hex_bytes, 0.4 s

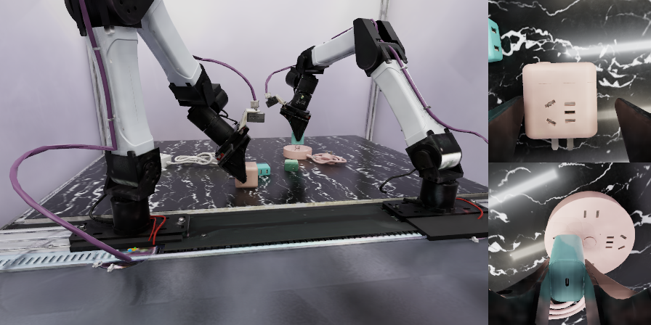R 184 202 961, -33 94 8, 24 0 97, 27. L -2 237 696, 73 68 3, 3 1 -100, 85. Camera 282, 0 30 95, 100 0 0

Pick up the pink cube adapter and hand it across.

8067FF807800800800FFF7F180281380F7FF803005
